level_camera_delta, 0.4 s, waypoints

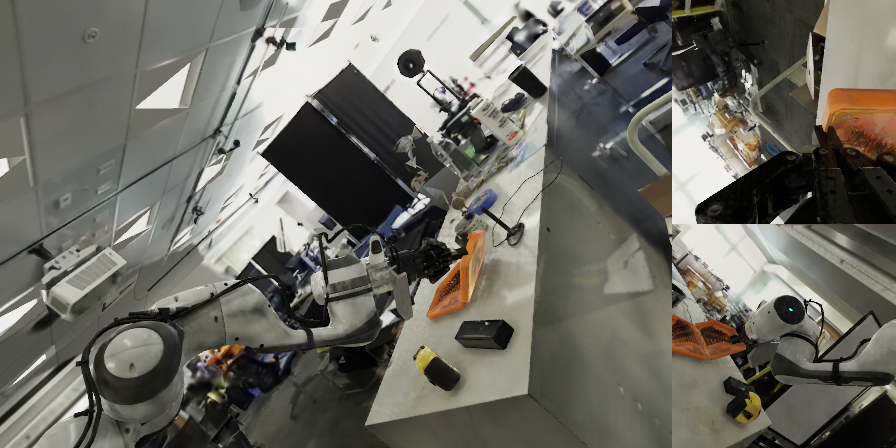R 63 324 832, 83 56 -2, -49 73 48, 3. Camera 442, -9 8 99, 66 75 0

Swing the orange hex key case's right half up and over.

R475472522469501469497
